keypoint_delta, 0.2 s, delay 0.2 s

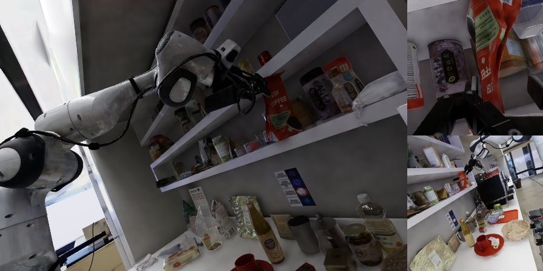R 257 -108 620, 65 55 52, -47 -24 85, 61. Camera 542, 6 -12 99, 90 43 0

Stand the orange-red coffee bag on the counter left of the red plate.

R514508506503502494500500503
